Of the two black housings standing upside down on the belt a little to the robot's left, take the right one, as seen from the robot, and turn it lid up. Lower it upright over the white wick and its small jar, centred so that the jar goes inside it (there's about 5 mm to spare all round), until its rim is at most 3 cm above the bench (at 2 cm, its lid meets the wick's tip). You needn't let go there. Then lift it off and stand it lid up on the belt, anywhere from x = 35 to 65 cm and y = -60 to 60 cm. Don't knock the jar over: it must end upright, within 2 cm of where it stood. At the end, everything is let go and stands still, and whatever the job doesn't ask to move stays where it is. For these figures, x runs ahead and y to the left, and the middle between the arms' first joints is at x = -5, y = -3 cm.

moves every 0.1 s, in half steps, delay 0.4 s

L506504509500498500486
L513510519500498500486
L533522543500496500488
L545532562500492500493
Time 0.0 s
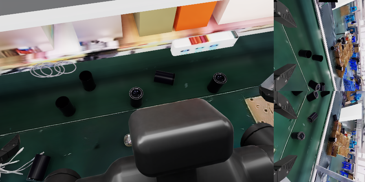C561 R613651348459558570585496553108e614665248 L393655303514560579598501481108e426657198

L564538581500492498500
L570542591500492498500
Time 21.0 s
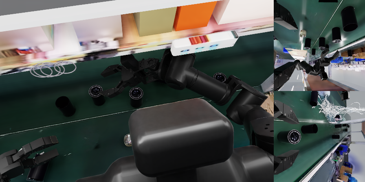C561 R459681359414550498497500600084e591656323 L436667294580534549529406518100e405621194

done
